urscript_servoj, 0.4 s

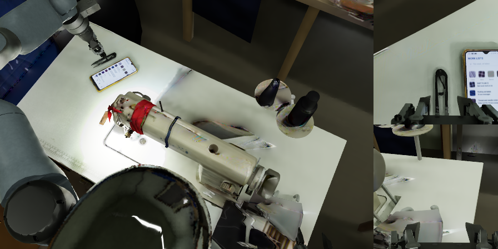R joints -121 70 67 137 28 -29 -30, 282 -294 131, 75 29 -59, 30 -95 -8, 62. L joints 145 28 -81 -52 -61 31 48, 536 573 50, 19 -11 -97, -50 -87 0, 37. Camera 30 -53 1089, 35 19 -91, 48 -88 0
servoj([-2.1089, 1.2301, 1.1694, 2.3983, 0.4928, -0.4997, -0.5182]) # right
rq_move(101) # right
servoj([2.5225, 0.4870, -1.4153, -0.9104, -1.0569, 0.5451, 0.8421]) # left
rq_move(163) # left

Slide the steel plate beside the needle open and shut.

servoj([-2.1760, 1.2203, 1.0860, 2.4455, 0.5378, -0.4715, -0.4946]) # right
rq_move(255) # right
servoj([2.3702, 0.3000, -1.3467, -1.1704, -1.0171, 0.4622, 0.7949]) # left
rq_move(162) # left
